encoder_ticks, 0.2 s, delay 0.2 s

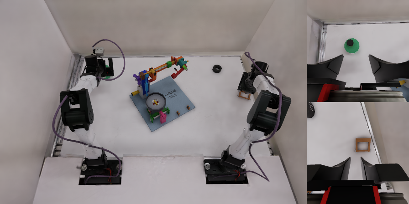R joints -22 107 79 -30 2 1, 406 -474 78, 47 -22 -85, -40 -92 2, 33. L joints 5 110 77 2 5 3, 538 339 120, 85 -1 -53, -1 -100 0, 92. Camera -169 41 950, 50 1 -87, -1 -100 -1
1795,3264,2946,1705,2069,2059,33,2103,3305,2923,2070,2102,2082,92

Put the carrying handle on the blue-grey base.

1782,3292,2950,1719,2057,2060,34,2114,3355,2918,2101,2089,2073,93
